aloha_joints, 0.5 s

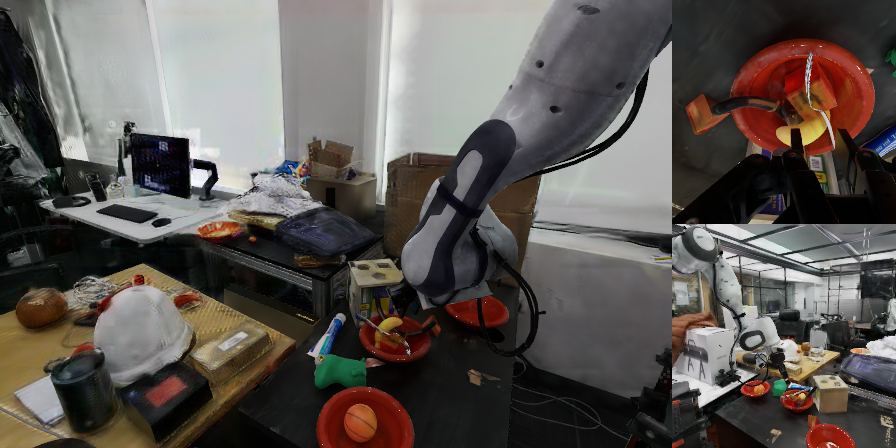R joints 33 47 -20 -120 40 180 3, 609 50 161, 28 -13 -95, 39 92 -1, 30. Camera 244 584 604, 71 -61 -35, -65 -76 1
[0.576, 0.818, -0.346, -2.090, 0.693, 3.137, 0.047, 0.34]

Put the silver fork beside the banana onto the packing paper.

[0.505, 0.929, -0.273, -2.005, 0.703, 3.188, 0.033, 0.35]
